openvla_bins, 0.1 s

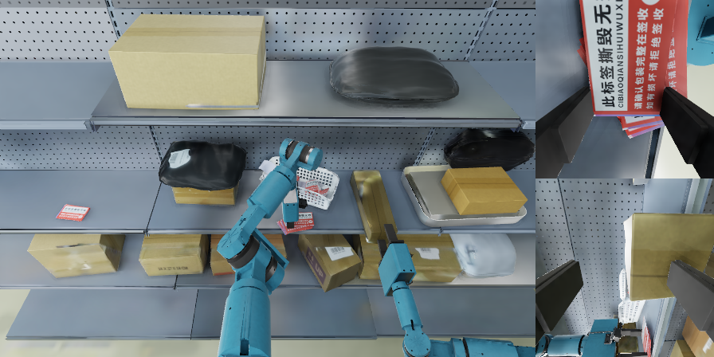R 350 171 952, 1 -72 70, 1 70 72, 72. L 73 131 1060, 7 71 70, 4 70 -71, 53. Base. Camera 873, 0 -69 -72

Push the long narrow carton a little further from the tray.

128 124 132 128 128 128 255 128 126 125 127 129 129 150 128 128 128
